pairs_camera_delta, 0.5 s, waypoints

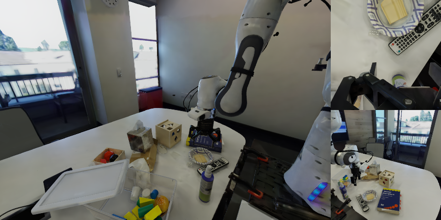R 191 181 673, 2 93 37, 97 8 -25, 87. Camera 603, -2 -93 -37

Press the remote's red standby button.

position x=-1 y=+2 z=+1 rotation rx=-0.1 ry=+0.2 rz=+0.1 grip=-1
